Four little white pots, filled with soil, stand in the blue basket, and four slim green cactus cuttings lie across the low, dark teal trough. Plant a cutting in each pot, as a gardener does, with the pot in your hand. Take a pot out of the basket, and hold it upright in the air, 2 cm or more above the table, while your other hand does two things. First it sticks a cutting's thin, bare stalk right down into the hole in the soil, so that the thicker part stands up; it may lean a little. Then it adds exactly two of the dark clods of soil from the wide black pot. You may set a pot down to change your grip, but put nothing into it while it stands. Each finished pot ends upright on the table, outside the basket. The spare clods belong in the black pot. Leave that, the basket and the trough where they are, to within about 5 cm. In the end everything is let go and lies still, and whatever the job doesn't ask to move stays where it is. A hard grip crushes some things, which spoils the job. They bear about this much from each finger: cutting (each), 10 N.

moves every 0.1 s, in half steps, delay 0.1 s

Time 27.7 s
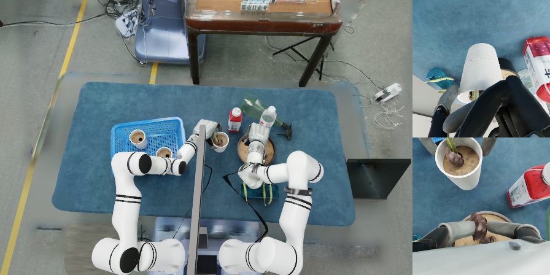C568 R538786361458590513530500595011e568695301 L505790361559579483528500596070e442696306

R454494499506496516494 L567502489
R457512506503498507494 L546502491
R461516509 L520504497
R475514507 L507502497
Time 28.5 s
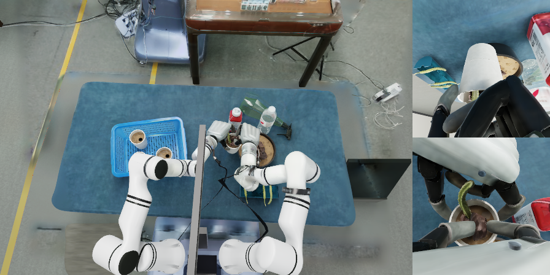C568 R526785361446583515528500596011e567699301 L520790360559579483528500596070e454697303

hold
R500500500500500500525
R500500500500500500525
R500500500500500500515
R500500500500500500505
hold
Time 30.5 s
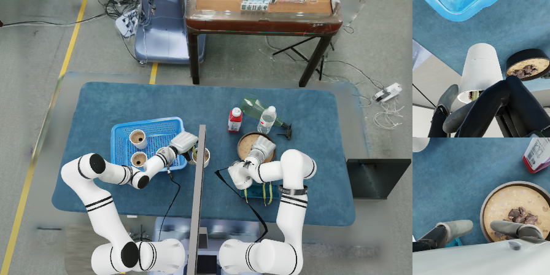C568 R544788343466594505557516581024e560693302 L481778337557577471547499588070e411683297

R527534435491534474500 L399514405499524504490
R528536434494536474500 L402526403499522504490
R532536432494536474500 L419558407502520504490
R532536432494536474500 L438582416503516502490
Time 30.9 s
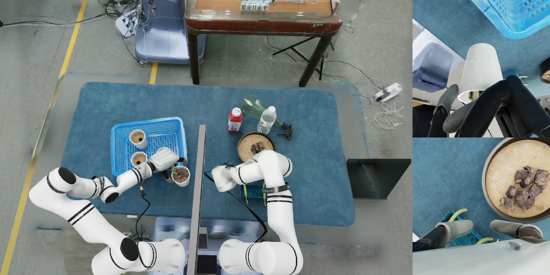C568 R549794332482598506575510565024e548701305 L464781320550578462559501581070e395682287

R532536432493534473500 L465602433500510500490e460602491
R532536432490534473500 L482608453500506497490e471612492
R528538444489530477500 L496580478
R523542455490526480500 L503550490
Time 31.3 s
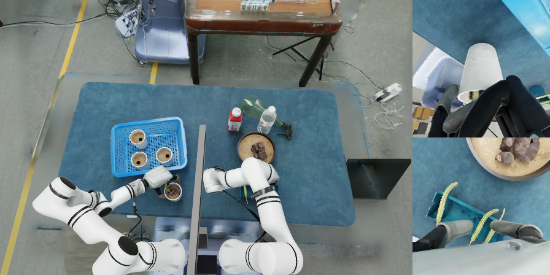C568 R555802317504600501591496542024e536717304 L454802307546579459566501575070e388701285

R515542472493518485500 L506520499
R508540481495512489500 L504506498
R505528494499508494500e470522483
R501520498e475510490
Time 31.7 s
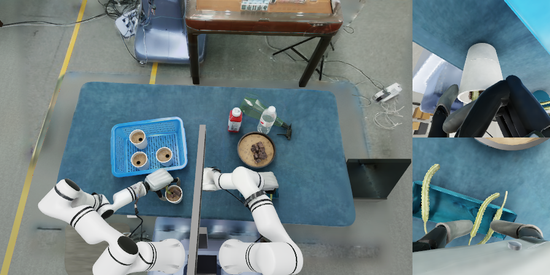C568 R558809312512599495594490531024e531727300 L454807306546579459566501575070e387707285

R502508501
R501504498
hold
hold
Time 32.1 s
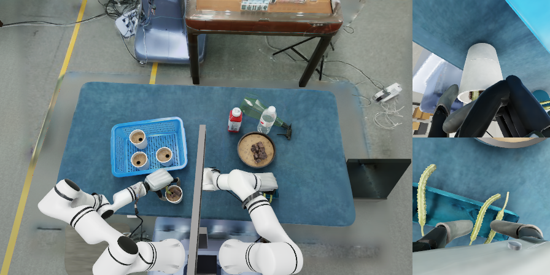C568 R558812312513599496595489529024e528728298 L454807306546579459566500575070e387707285

L500504500
L500508500
L500510500
L500510500
L500500500
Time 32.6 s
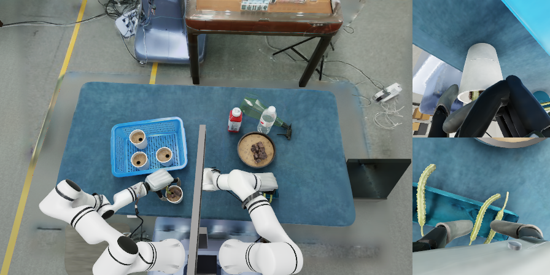C568 R558812312513599496595489530024e528728298 L454808306547579459566500575070e387708285

L500500500
hold
hold
hold
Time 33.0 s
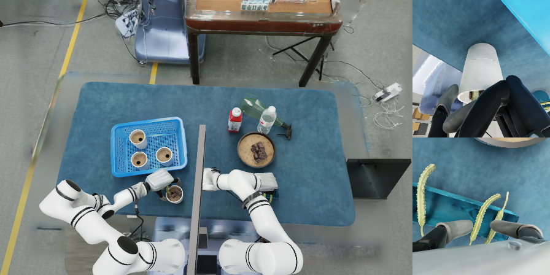C568 R558812312513599496595489530024e528728298 L455808306547579459566500575070e387708285

hold
L500500500500500500527
L500500500500500500527
L500500500500500500517
L498502499500500500506
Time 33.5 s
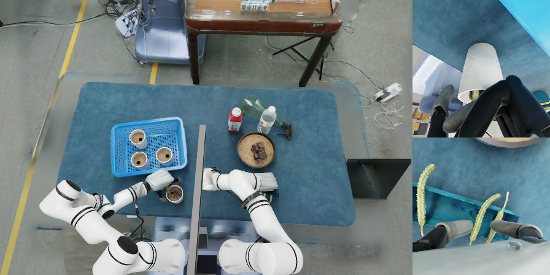C568 R558812312513599496595489530024e528728298 L455808306547579459566500575084e388708285

L498502499
L498500499
L500500500
L494482505
L485464511
L466430527502490501500
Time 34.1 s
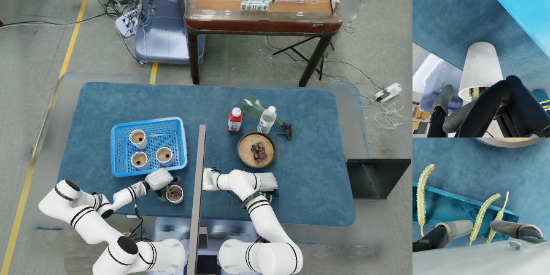C568 R558812312513599496595489530024e528728298 L454807307547578459566500575086e387707285

L450404535500482503500
L441430544496456505500
L438466544494438505500
L438490544483428503500
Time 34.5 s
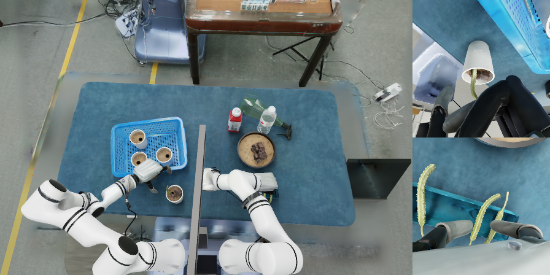C568 R558812312513599496595489530024e528728298 L444791315553579470549501587086e386691281

L436492558482426502500
L437496568480428503500
L436496575481430506500
L442496574486430509500
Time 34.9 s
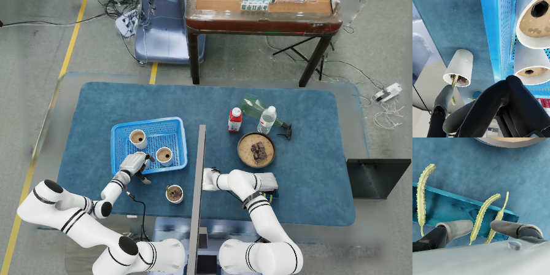C568 R558812312513599496595489530024e528728298 L431791326561579489499514599086e388686281

L448498566489428512500
L459504547497428515500
L464506536503428517500
L471508516506430519500
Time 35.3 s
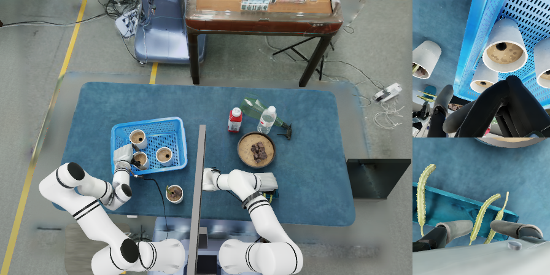C568 R558812312513599496595489530024e528728298 L420791339553584515451516585086e402685293

L473506510509430519500
L481520499510432517500
L485532497509434514500
L494538491504454508500e547574517
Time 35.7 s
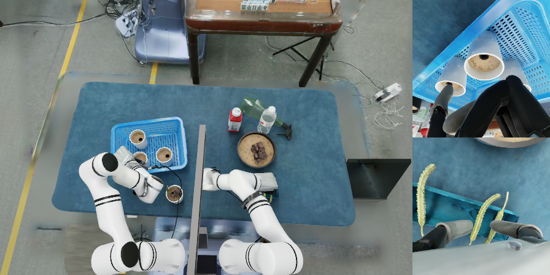C568 R558812312513599496595489530024e528728298 L415792341532586539417505556086e418695304

L501534496502472504500e525554506
L498520496499488502500
L500508497
hold
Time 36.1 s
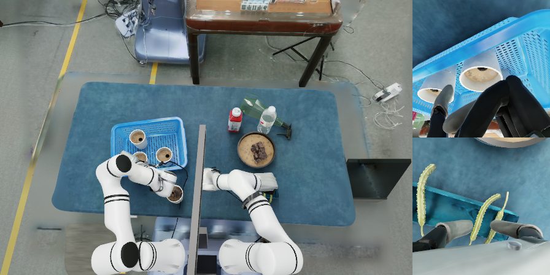C568 R558812312513599496595489530024e528728298 L414799340518587547407500536086e425707306

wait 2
R500506500498500499493 L500504500
R500512500498500499493 L500510500
R499514502 L501512498
R499514502 L501514498
